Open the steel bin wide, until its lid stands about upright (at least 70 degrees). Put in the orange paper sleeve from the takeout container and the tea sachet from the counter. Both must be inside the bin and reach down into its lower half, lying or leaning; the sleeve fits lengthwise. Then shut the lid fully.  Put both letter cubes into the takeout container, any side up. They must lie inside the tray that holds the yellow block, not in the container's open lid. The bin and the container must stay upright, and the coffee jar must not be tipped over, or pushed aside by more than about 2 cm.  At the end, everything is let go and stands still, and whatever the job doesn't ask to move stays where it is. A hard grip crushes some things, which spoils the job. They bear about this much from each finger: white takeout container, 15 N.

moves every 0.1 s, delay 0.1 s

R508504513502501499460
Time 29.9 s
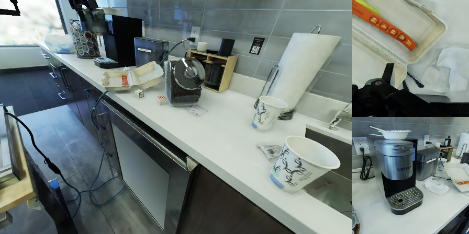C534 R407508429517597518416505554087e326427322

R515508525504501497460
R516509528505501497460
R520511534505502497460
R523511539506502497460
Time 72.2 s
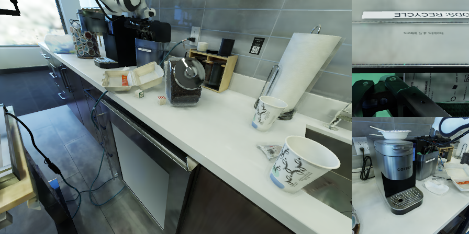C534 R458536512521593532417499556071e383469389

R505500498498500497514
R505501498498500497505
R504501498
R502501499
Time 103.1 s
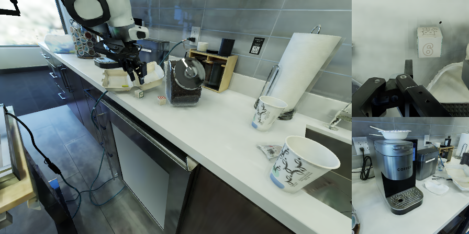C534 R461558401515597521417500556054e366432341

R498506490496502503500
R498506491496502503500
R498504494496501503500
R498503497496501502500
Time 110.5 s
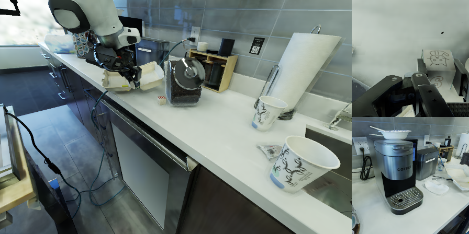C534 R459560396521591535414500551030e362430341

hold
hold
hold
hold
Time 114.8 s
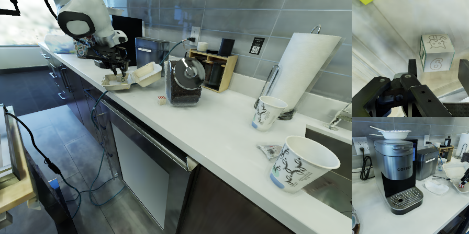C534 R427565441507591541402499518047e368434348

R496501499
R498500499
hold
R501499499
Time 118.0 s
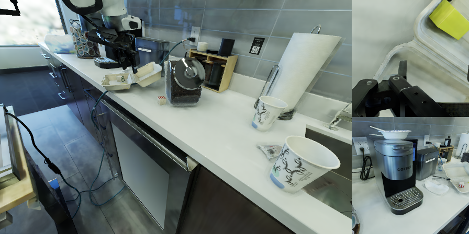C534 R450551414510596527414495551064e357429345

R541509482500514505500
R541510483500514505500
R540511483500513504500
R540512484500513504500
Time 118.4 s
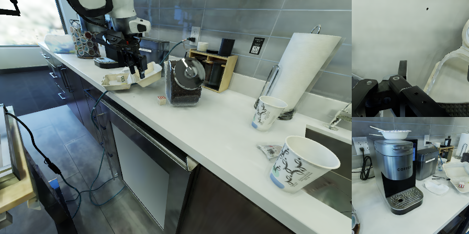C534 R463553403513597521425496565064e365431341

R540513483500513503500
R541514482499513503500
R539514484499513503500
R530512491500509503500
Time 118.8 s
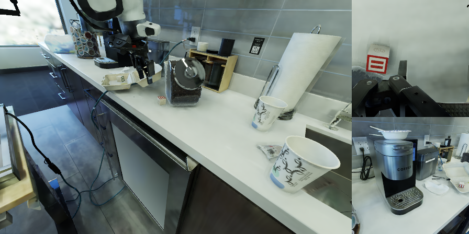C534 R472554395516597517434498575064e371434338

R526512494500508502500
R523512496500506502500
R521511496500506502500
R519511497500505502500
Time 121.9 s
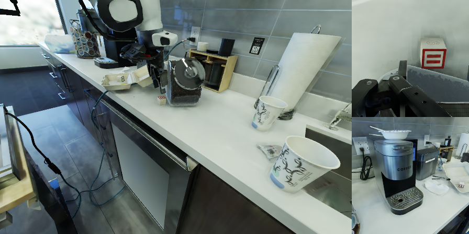C534 R488560386518598511449500586064e383440336

R497501499
R497501499
R498501499
hold
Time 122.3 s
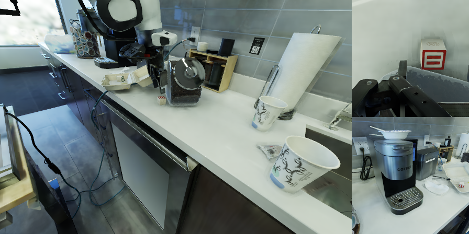C534 R488560386518598510449500586064e382440336

hold
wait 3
R502508502
R504516504500499500500
R506524505
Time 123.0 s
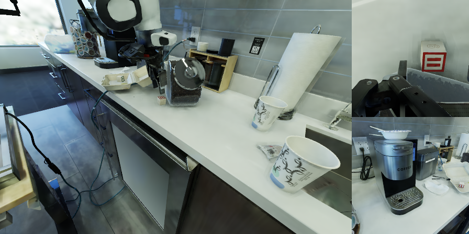C534 R487560385518598510449500586064e382440336

R509530508
R511532509
R512531509
R513528509
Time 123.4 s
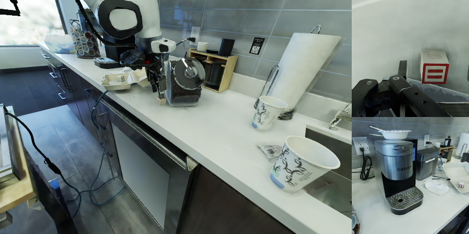C534 R487566385517598510448500585064e385442337

R514524509
R514517509
R514512509
R513508508501501499460
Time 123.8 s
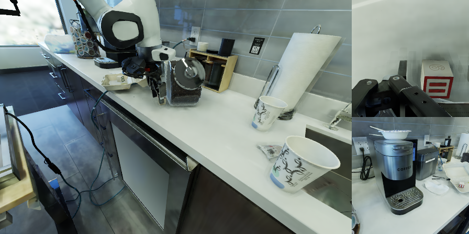C534 R487572386516598510447500585064e388444337

R512506508501501499460
R512506507501501499460
R511506507501501499460
R510506506501501499460
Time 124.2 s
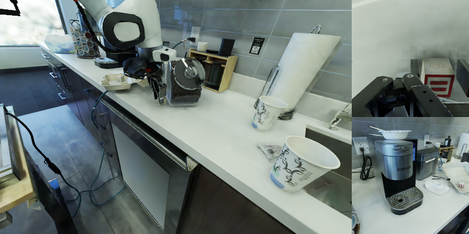C534 R488572386517598510447500585039e389445337

R507506505500501499465
R502498502500500500470
R497490500500500501470
R494483497500500501470
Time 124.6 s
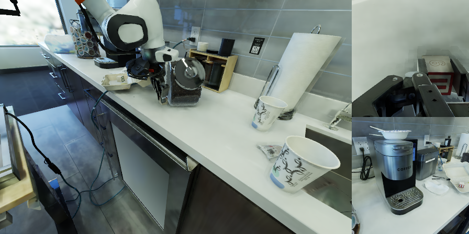C534 R491572388518598510448501585029e390446337

R493476496
R489464494
R486454493
R486458493
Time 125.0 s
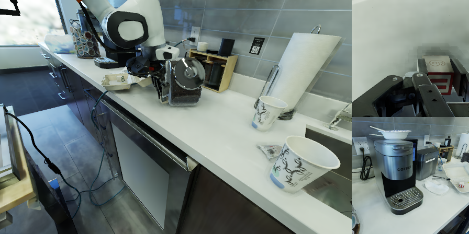C534 R491571388519598510449501586029e390446337

R487466494
R487478494
R486487495
R486490495
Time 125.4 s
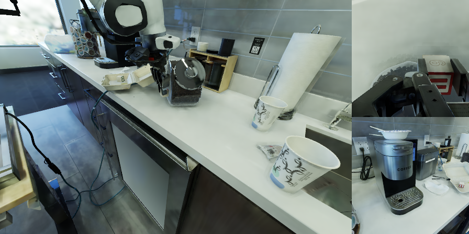C534 R491562387519598510449501586029e385442337

R486491495
R487492494
R489494495
R492496497
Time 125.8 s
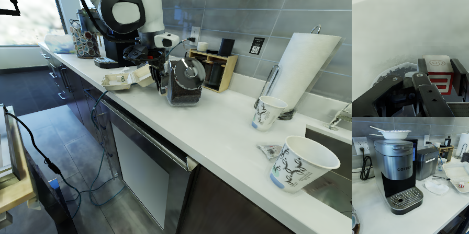C534 R490561387518598511448500586029e384441337

R495499499
hold
R501502501
R503502501
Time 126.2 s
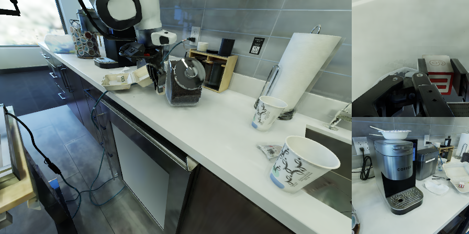C534 R487560386517598510448500585029e382439337

R504501501
R504501501
R504501501
R503501502
R503501502
R503501502
R491494507
R479488513501502500490
R479488512
R469483512
R461479511500503499490
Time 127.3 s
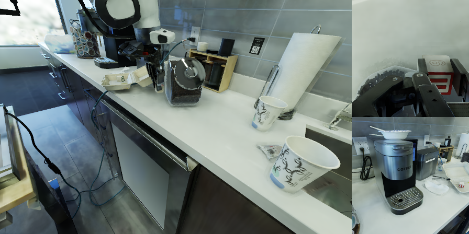C534 R485558390517598512448498585029e380438338

R453477512499504499490
R448475512499505499490
R446475512499505499490
R446476511499506499490
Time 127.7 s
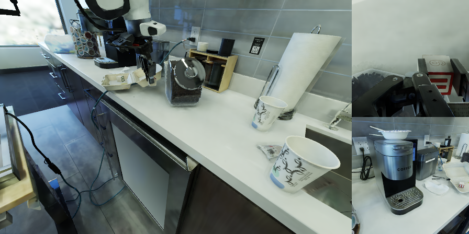C534 R477554395516598514449497586029e373435340

R446479510498506499490
R446481510498506499490
R446483510498506499490
R447486511497506499490
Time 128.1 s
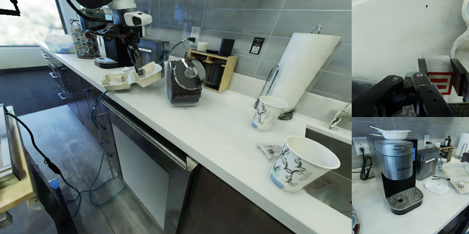C534 R462548403517598514452495588029e360430343

R448490512497506499490
R449493513497507499490
R450499514497507499490
R452504514497507499490
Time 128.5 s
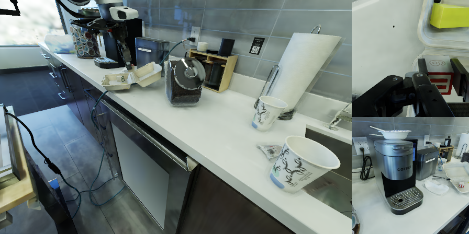C534 R448545410517598513455496589029e349428346

R453508515497507500490
R458516514498506499490
R464524514498506498490
R470529513498505496490
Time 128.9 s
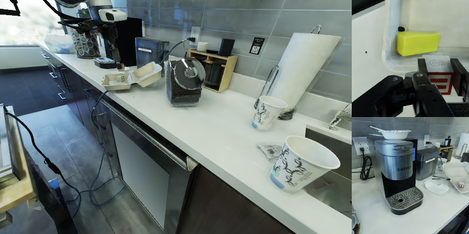C534 R435548417515598510459497591029e344427347

R479533510498504496490
R486534508499503496490
R493532506500503497490
R498525504501502498490
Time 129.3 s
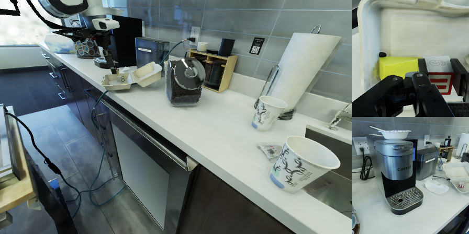C534 R428557421518598507462500592029e346428348

R500521503
R501518502
R501515502
R500514502
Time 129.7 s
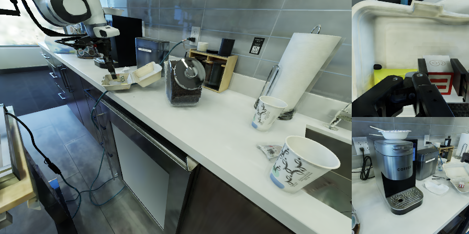C534 R427563421518598507462500593029e353429348

R500513502
R501512501
R501512501
R502510501
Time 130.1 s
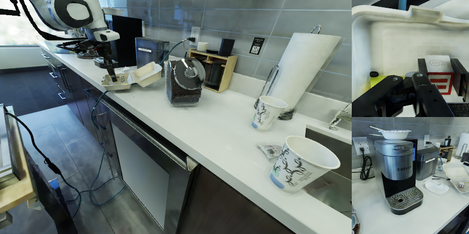C534 R427566422518598507462500593029e356430348

R502507501501501498518
R502504501501501498518
R502502501501501498518
R503501501501501498512
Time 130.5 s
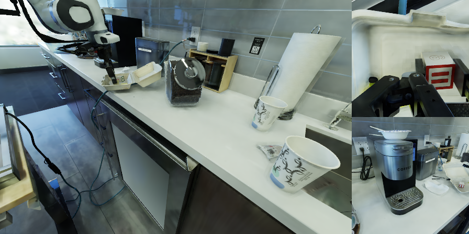C534 R427568421518598506463501593038e359430348

R503500501
R502501501
hold
R498501501
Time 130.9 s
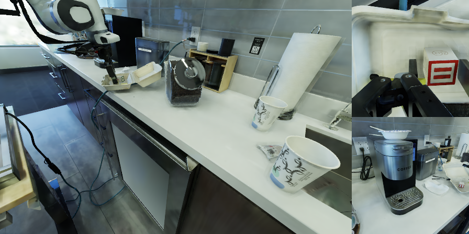C534 R428568421519598507463501593046e359430348

R498501501
hold
hold
hold
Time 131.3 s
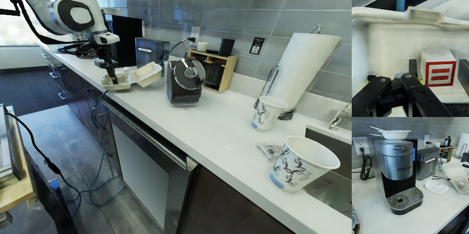C534 R427568422519598507463500593046e360431348

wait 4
R497488498
R495477497
R494464496500500500540
R492454494499499499540
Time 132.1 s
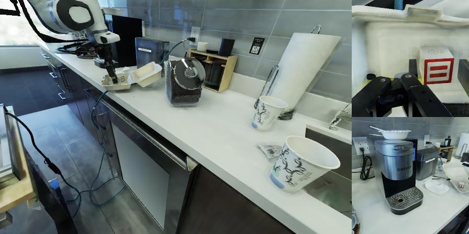C534 R428566423518598509464498593047e357430348

R489443491497499498540
R488435490497498498531
R488429489497498499522
R489425490498499499514
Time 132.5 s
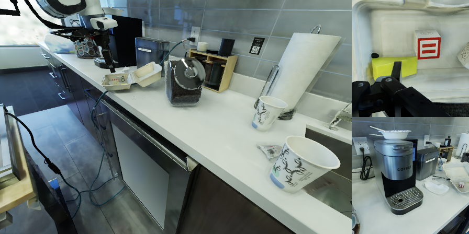C534 R426552422519598509464498593079e342428348

R491444493498499500505
R492465496
R492486497499498502500
R492497498499498504500
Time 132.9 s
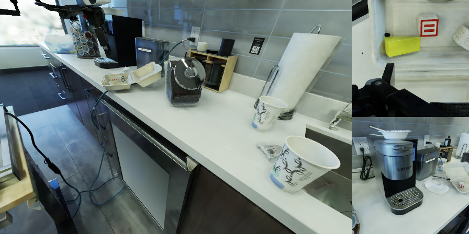C534 R426537421523597507465501594088e328427345

R493501499500498504500
R493501499500498504500
R495500500500498503500
R497499501
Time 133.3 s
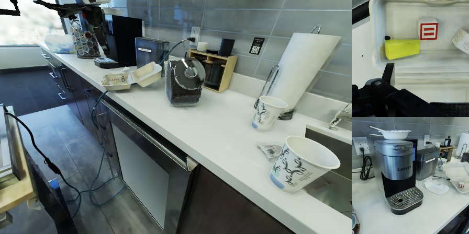C534 R424536420521598507464501593088e327427345

R499498501
R500497502
R500498501
R501498501
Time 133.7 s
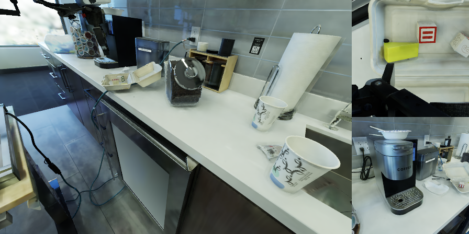C534 R424536420519598508463500593088e327427345

hold
hold
hold
hold
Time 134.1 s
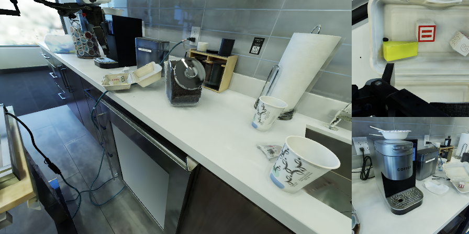C534 R424536421519598508463500593088e327427345

hold
hold
hold
hold
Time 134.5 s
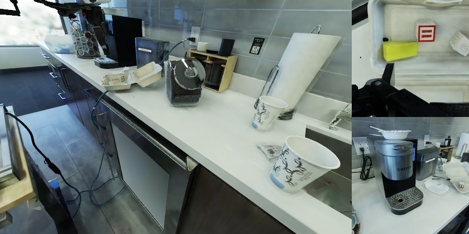C534 R424536421519598508463500593088e327427345

hold
hold
hold
hold
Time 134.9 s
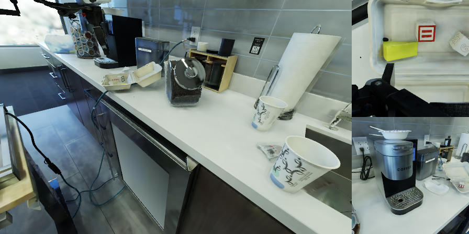C534 R424536421519598508463500593088e327427345

done
